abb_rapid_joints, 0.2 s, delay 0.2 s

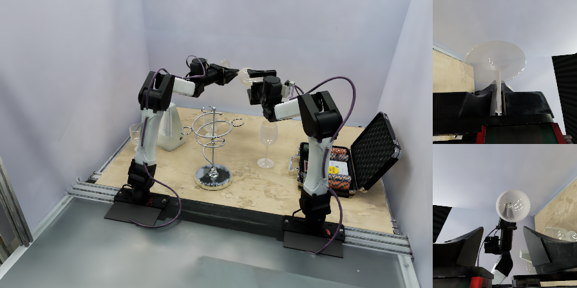R joints 34 97 64 40 15 84, 453 -12 319, 94 33 10, 11 -3 -99, 88. L joints -13 116 88 31 23 -90, 561 72 309, 81 -59 6, -7 0 100, 10. Camera -829 -173 859, 81 19 -55, 23 -97 0
T_ROB_R: MoveAbsJ [33.7,97.4,64.1,39.6,14.6,84.3], vmax, fine, tool0;
T_ROB_R: g_MoveTo 87.6;
T_ROB_L: MoveAbsJ [-12.9,115.9,88.5,31.2,22.5,-89.5], vmax, fine, tool0;
T_ROB_L: g_MoveTo 10.3;

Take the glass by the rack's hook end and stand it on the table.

T_ROB_R: g_MoveTo 87.8;
T_ROB_L: MoveAbsJ [-13.1,114.5,87.8,33.7,22.5,-89.5], vmax, fine, tool0;
T_ROB_L: g_MoveTo 0.0;
